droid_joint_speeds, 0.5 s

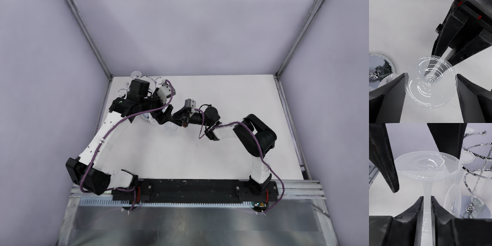R joints 42 111 53 74 -43 7, 287 114 206, 6 98 20, 100 -7 5, 11. L joints -23 75 78 -48 27 24, 287 120 258, 40 -66 -63, -85 -52 1, 70. Camera -168 16 962, 49 3 -87, 1 -100 -3

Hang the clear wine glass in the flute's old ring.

[0.00, -0.01, -0.01, -0.01, 0.02, 0.01, 1.00, 0.09, -0.02, 0.26, -0.33, 0.07, 0.08, 0.00]
